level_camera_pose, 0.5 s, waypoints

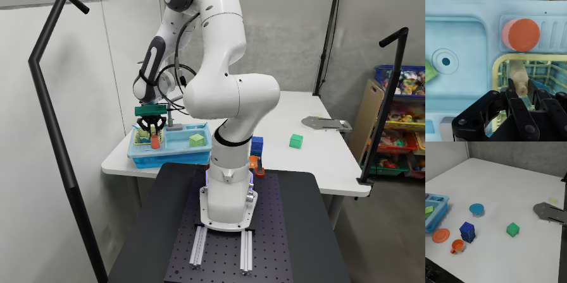R -276 603 1103, 0 100 0, -99 1 -15, 24. Camera 725, 0 50 87, 100 0 0
R431651526500600500401501485024

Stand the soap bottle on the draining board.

R431647526501600500401501484000
